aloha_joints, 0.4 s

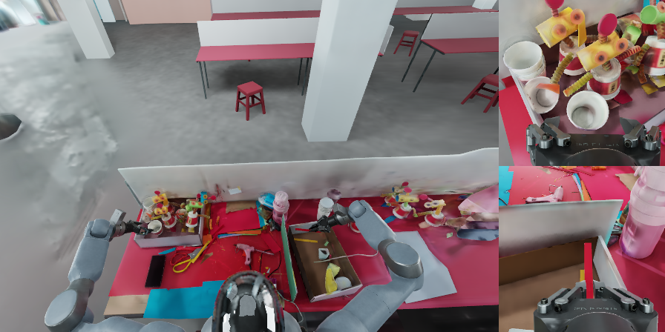R joints 31 33 -89 57 57 13 -67, 546 -338 114, 10 64 -76, 99 -15 0, 11. L joints -9 -18 47 -57 -48 28 52, 587 558 135, 50 -28 -82, -49 -87 0, 87. Camera -71 -9 1245, 71 0 -71, -3 -100 -2
[-0.156, -0.306, 0.813, -0.992, -0.842, 0.490, 0.905, 0.85, 0.535, 0.575, -1.550, 0.996, 0.989, 0.233, -1.177, 0.11]

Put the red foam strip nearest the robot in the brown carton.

[-0.156, -0.306, 0.813, -0.992, -0.842, 0.490, 0.905, 0.86, 0.301, 0.666, -1.455, 0.830, 0.966, 0.338, -1.129, 0.00]
